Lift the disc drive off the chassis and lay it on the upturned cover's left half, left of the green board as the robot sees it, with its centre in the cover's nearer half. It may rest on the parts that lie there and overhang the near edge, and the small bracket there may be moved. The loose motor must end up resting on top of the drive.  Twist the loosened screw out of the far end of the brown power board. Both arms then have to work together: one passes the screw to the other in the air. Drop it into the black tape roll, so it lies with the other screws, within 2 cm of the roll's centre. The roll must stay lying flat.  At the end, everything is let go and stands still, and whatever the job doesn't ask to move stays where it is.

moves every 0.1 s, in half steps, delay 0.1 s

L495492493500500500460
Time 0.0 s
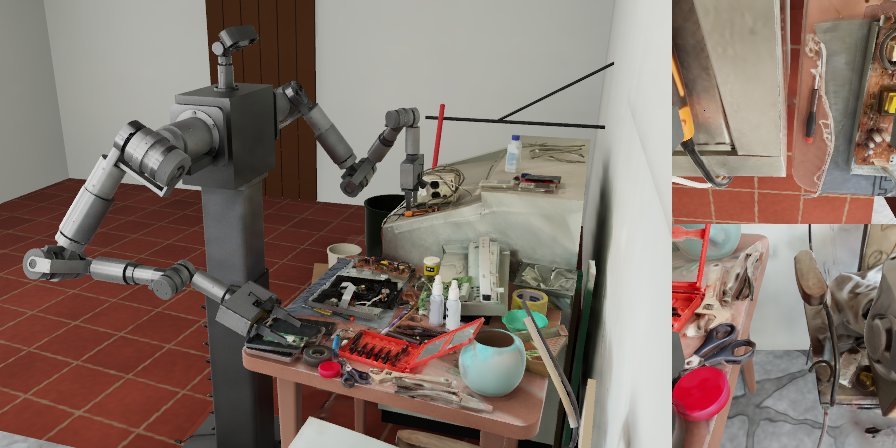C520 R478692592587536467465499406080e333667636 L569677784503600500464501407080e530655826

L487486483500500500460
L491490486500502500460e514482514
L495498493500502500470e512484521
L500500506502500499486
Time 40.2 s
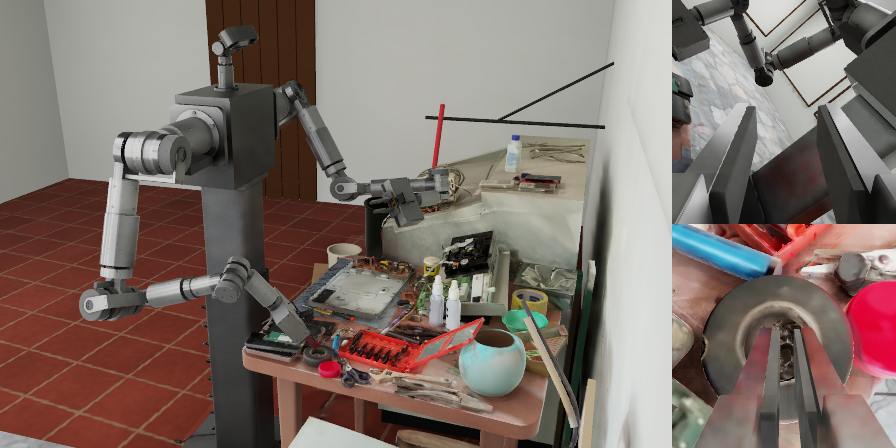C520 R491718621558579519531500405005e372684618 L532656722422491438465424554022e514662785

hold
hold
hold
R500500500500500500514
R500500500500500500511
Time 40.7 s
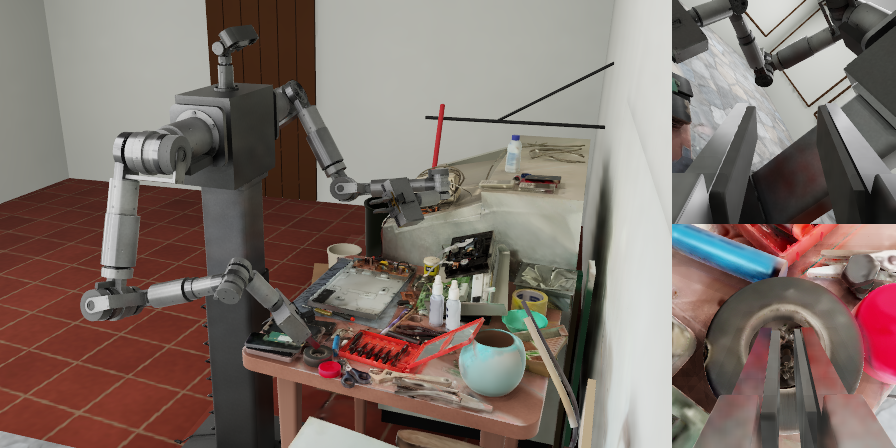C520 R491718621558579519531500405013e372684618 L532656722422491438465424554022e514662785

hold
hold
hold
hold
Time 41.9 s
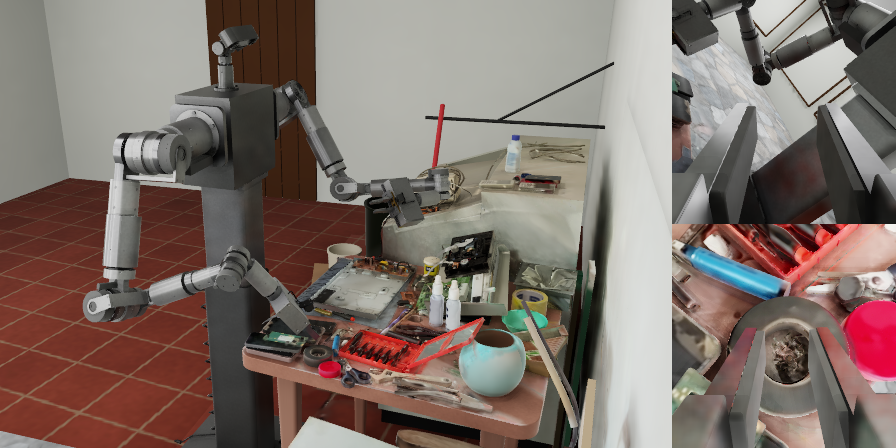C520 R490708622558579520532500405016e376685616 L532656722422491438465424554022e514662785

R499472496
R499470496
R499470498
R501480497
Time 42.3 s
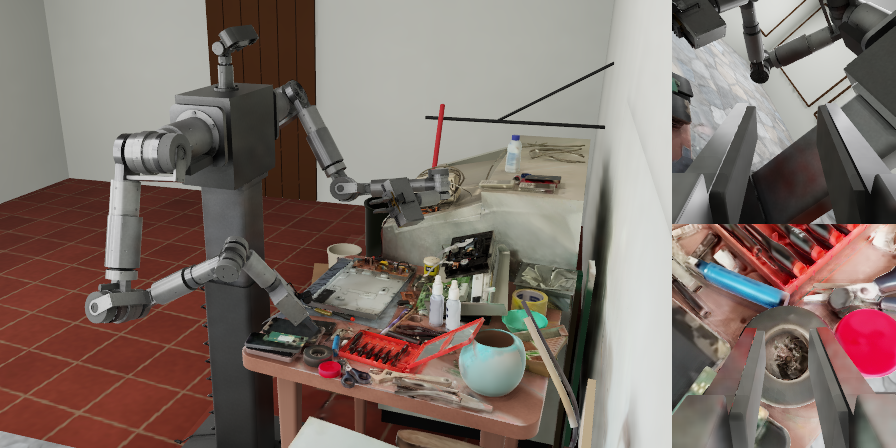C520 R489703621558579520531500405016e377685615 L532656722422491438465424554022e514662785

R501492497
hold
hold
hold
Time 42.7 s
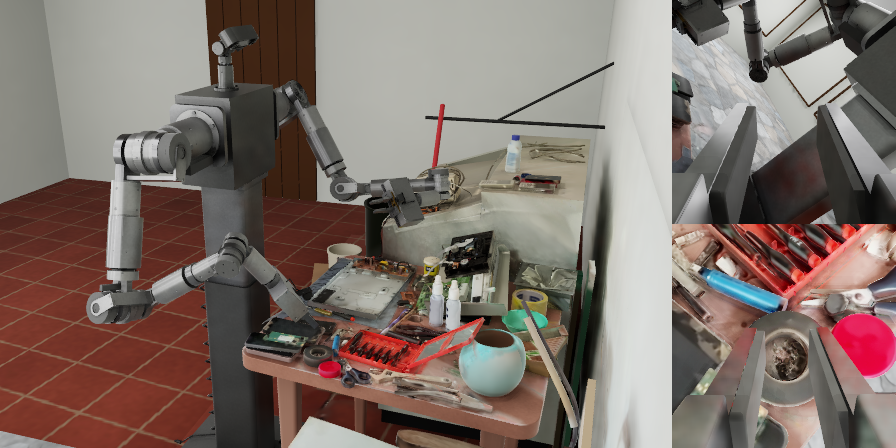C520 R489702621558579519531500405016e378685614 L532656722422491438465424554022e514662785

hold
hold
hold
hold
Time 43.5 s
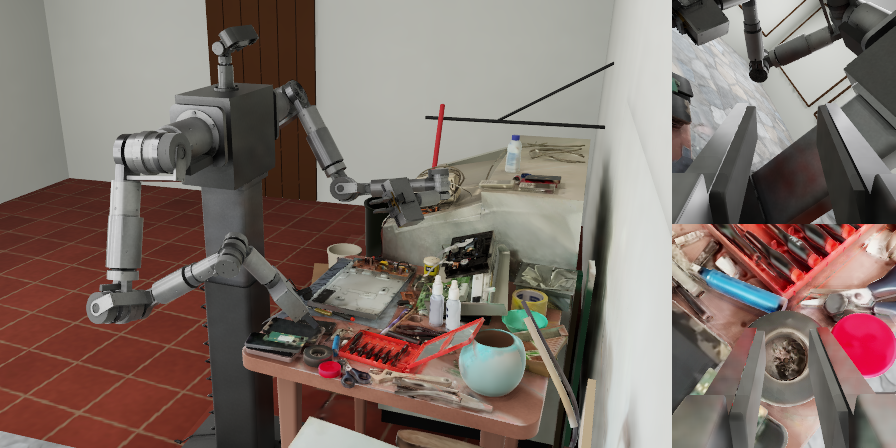C520 R489702621558579519531500405016e378685614 L532656722422491438465424554022e514662785

hold
hold
hold
hold
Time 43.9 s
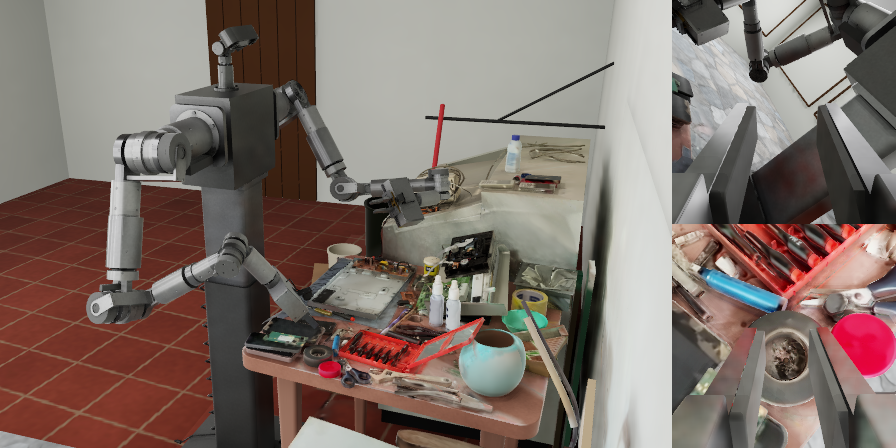C520 R489702621558579519531500405016e378685614 L532656722422491438465424554022e514662785

done
